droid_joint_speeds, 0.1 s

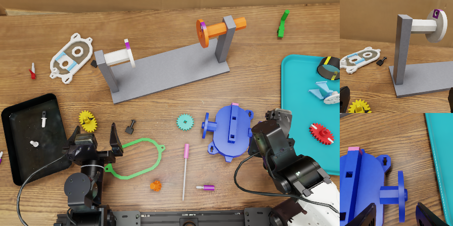R joints 26 50 31 -41 21 34, 231 -209 130, 61 -12 -78, -22 -98 -2, 39. L joints 2 1 1 -6 0 -5, 243 254 179, 99 3 -11, 3 -100 7, 94. Camera 30 42 908, 33 2 -94, -2 -100 -2

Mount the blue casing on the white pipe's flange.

[-0.09, 0.27, -0.17, 0.47, -0.02, -0.15, 0.59, 0.00, 0.00, 0.00, 0.00, 0.00, 0.00, 0.00]
